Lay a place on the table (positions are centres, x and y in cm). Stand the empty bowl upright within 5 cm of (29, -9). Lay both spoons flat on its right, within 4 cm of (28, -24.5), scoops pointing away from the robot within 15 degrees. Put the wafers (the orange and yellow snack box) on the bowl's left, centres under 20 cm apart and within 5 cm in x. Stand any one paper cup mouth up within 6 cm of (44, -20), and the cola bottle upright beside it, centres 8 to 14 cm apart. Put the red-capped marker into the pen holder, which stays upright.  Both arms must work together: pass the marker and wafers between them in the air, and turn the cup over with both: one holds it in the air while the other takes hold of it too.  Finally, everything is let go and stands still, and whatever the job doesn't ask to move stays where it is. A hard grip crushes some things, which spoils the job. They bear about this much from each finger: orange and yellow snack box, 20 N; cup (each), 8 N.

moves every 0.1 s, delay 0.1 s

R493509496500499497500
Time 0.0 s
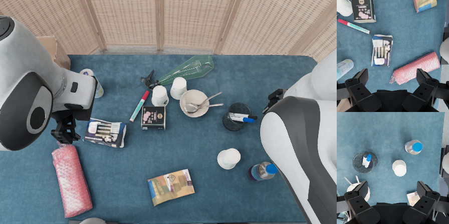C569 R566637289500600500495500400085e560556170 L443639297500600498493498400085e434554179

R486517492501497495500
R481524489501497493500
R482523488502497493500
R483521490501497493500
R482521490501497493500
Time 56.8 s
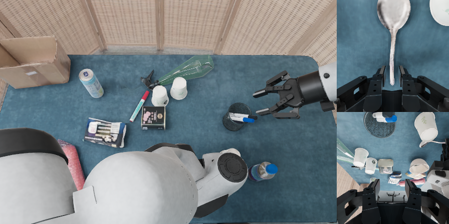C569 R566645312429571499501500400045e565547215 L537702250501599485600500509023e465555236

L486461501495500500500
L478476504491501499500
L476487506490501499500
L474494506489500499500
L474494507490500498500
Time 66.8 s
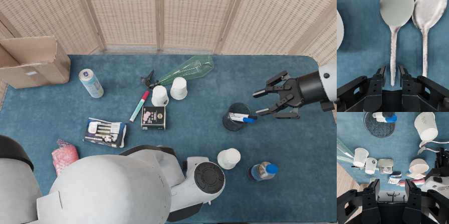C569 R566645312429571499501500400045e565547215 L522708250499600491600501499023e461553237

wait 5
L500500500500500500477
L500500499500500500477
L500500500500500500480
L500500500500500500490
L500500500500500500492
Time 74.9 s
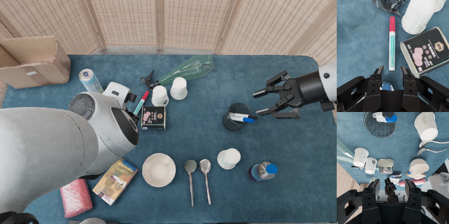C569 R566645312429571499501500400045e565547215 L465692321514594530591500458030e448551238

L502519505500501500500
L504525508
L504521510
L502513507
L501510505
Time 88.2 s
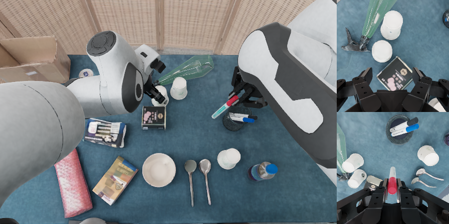C569 R552645315481598496543505410015e554547204 L489674335522597510575490435070e445550236

R516498502502496490490 L505507511496492507500
R512499502502497492490 L504506511496493506500
R515499502502496491490 L502506510496491506500
R517498502503496490490 L505508512495492507500
R509499500501498494490 L507505510497495504500
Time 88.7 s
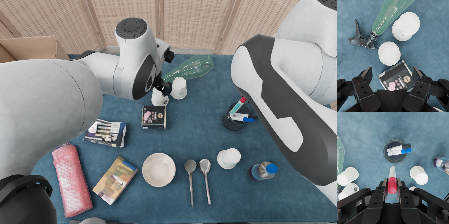C569 R560643316498600500551501414015e552547202 L492677341509599505586495449070e449553244

R504501499 L502504506497496504500
L501503506498495504500
L503504507497495504500
L504505508498496503500
L502505507497496504500
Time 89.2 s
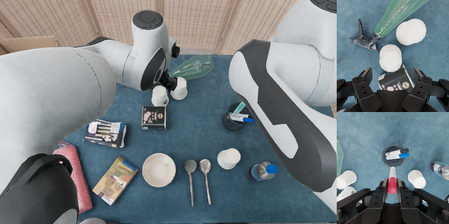C569 R561643316500600500551500414015e552547201 L493679344503600502590498456070e452555249

L503504506498496503500
L503503503498498502500
L500502502
L498501500
hold
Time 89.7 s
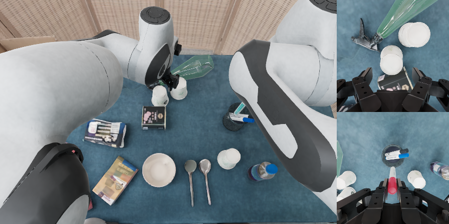C569 R561643316501600500551500414015e552547203 L494680345500600500591500460070e453557251

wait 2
R510501508
R520503515
R527504520
R526503520
R518510515
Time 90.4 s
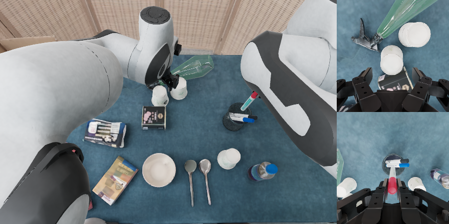C569 R570645323501600500551500414015e555547209 L494680345500600499591500459070e453557251

R513518511
R506529505
R502531502
R499530499
R499530500
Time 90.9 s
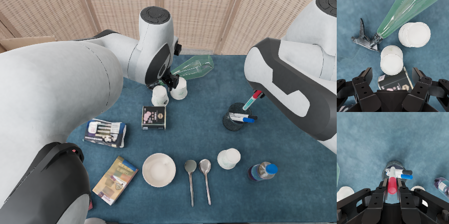C569 R574659325500600500551500414015e559547218 L494680345500600499591500459070e453557252

R500524501
R500519501
R500515500
R500515500
R500510500
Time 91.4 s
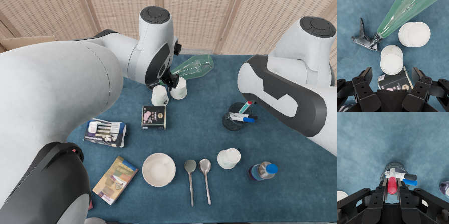C569 R574669325500600500551500414015e561548223 L494680345500600499591500459070e453557252

R500508500
R500508500
R500511500
R501507501
R501504500
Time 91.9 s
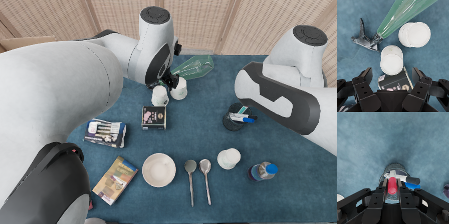C569 R574674326500600500551500414015e563548226 L494680345500600499591500459070e453557252

R500504500
R500507500
R500508500
R500506500
R500503500
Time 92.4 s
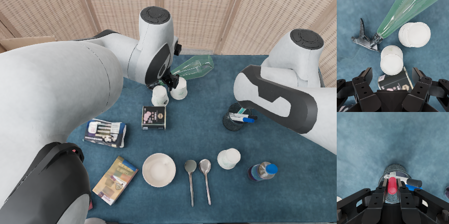C569 R574677325500600500551500414015e564549228 L494680345500600499591500459070e453557252

hold
R500499500501500500520
R500499500501500500520
R500500499500500500520
R500500499500500500512
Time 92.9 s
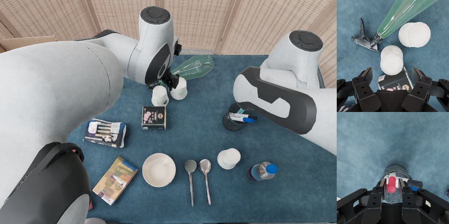C569 R574677326501600501551500414031e564549228 L494680345500600499591500459070e453557252

hold
hold
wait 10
L500511501
L500520501
L500521502501499500500
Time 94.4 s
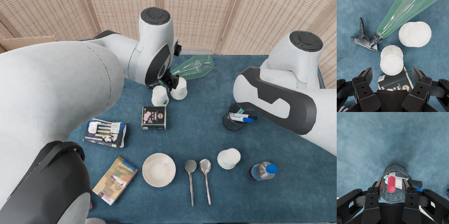C569 R574677326501600501551500414034e564549228 L494684345500600499591500459070e454558253

L500515501
L500509500
L500510499
L500509500
L500506500
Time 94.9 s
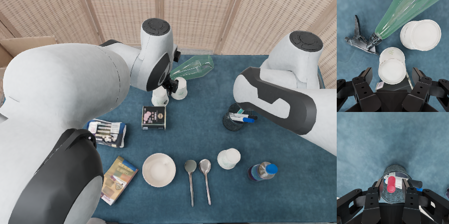C569 R574677326501600501551500414034e564549228 L494690345500600500592500460070e456560256

L500505500
L500508500
L500509500
L500507500
L500503500
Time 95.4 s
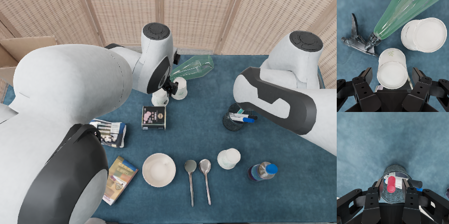C569 R574677326501600501551500414034e564549228 L494694345500600500592500460070e456562258

hold
L500500500500500500482
L500500500500500500482
L500500500500500500485
L500500500500500500494
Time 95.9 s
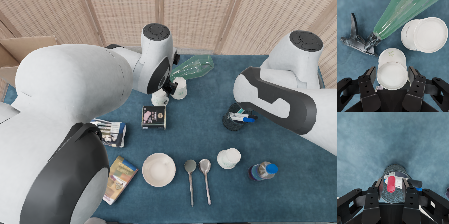C569 R574677326501600501551500414034e564549228 L494694345500600500592500460052e457562258

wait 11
L500501500
L500502500
L500504500
L500504500
L500503500
L501503500
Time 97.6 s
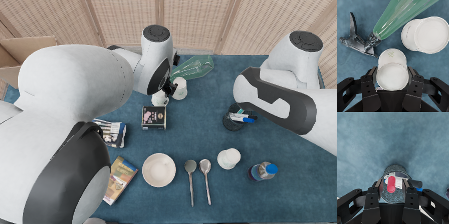C569 R574677326501600501551500414034e564549228 L493695345500600500592500460052e457562259

L500503500
L500504500
L500503500
L500503500
L500503500
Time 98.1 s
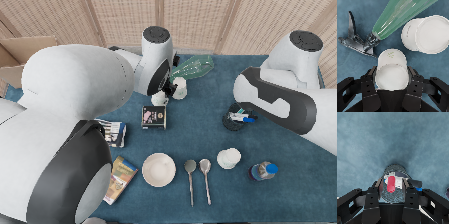C569 R574677326501600501551500414034e564549228 L494696345500600500592500460052e457562259

L500504500
L500505500
L500506500
L500500500
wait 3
L500485500
L500470500
L500471499
L499472498
L499475499500500499500
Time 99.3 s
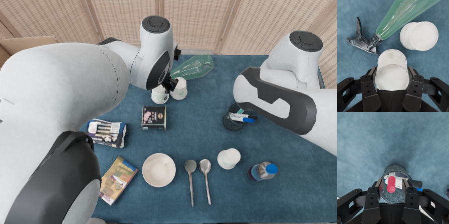C569 R574677326501600501551500414034e564549228 L494686345500600500592500460052e454559254

L499464499
L499472498
R500484500 L499477494503505494500
R500468500 L499477492508508489500
R491461498502497506540 L495475487510508485500
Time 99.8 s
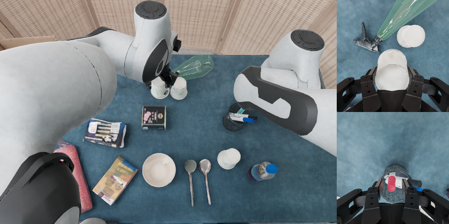C569 R574671326501600502551501414034e562548225 L494672345508599506589495454052e450554246

R482469497505494511540 L494482484509509486500
R476487496507492515540 L498495488509510485500
R476494495508491515539 L499497489510509485500
R474497496509491516530 L498492487510509484500
R475495496509492516522 L498490487510509485500
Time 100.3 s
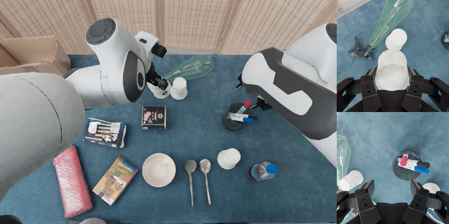C569 R563662324476596512560524424072e559547214 L491666339535592518577483439052e444549233

R475494496508492516513 L498492489510510485500
R474494496508491516500 L497493489510509485500
R475495497508491516500 L498492488510509484500
R475495497509491516500 L497490488510509484500
R475494497509491515500 L497491488510510485500
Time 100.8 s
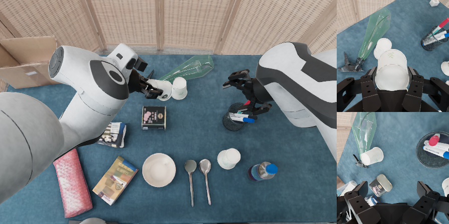C569 R550659322448583520560552439085e560546212 L490662333561575525560476423052e440547226

R474494497508492515500 L497492489510510485500
R474494496508491515500 L497491489510509485500
R475494497509491516500 L497491489510509485500
R476495497508492516500 L496491488510509485500
R476495497508492516500 L496491488510509485500
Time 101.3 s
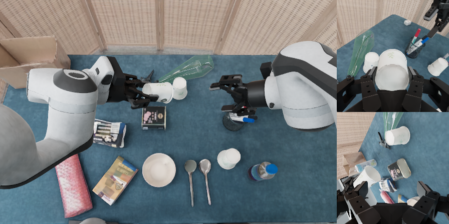C569 R537655320424562521550576458085e562547214 L489657327582552523539478410052e436547225

R475495497508491515500 L496492489510509485500
R476494498509491515500 L497492490510509485500
R476494498508491516500 L497492490510509485500
R476494498508491516500 L495492490510509485500
R476494498508491515500 L496491490509509485500
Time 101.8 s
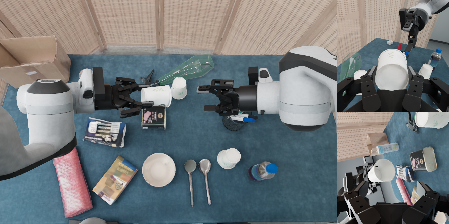C569 R524653317407535515531592477085e564548223 L487653321596524515518487403052e435548231

R476493498508492515500 L495492490509509486500
R486496499505495509500 L497496495506506492500
R489498500504496508500 L497496495505505493500
R487495499505495508500 L498494495506505492500
R484496498505494510500 L497494493506505491500
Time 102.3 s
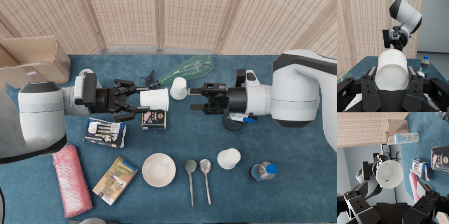C569 R515650316401515507514599491085e566551233 L486649317600505504505496400052e435551241

R491500500503497506500 L496500498503503495500
R494497501502497505500
R494496500503497504500
R492498499503497505500
R493500499502497505500
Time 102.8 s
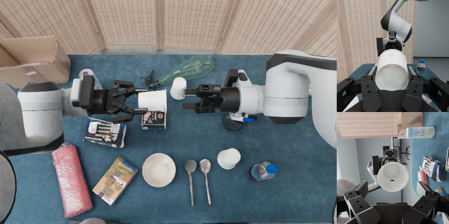C569 R511649316400506502506600497085e567553239 L486650316600500502502499400052e435553246

R493498500502497505500
R493497501502497505500
R495499500502498503500
hold
hold
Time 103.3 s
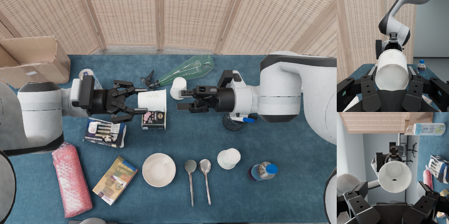C569 R508649315400500499500600500085e567555243 L485649316600500502502499400052e435553246

hold
hold
R489501502
R478503503
R472504503
R476503502
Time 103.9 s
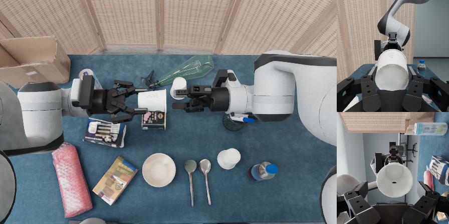C569 R501649316400500498500600500085e566555244 L485649316600500502502499400052e435553246

R490501502
R491501501
R488501500
R484501500
R490501500
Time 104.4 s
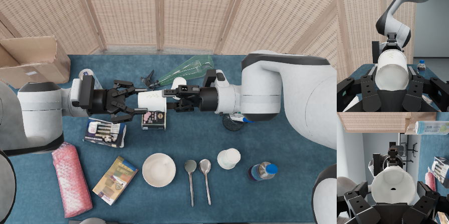C569 R494650316400500498500600500085e564555244 L485649316600500502502499400052e435553246

R495501501
R496500500
R492501500
R491501500
R492501500
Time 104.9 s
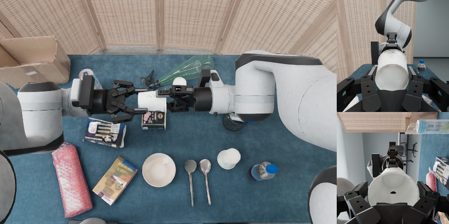C569 R491650316400500499500600500085e563555244 L485649316600500502502499400052e435553246

R493501500
R496501500
hold
hold
hold
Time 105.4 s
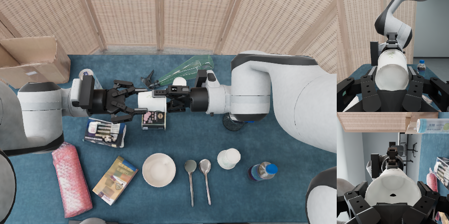C569 R489650316400500499500600500085e562555245 L485649316600500502502499400052e435553246

R500500501499500500479
R500500500499500500479
R500500500500500500482
R500500500500500500491
hold
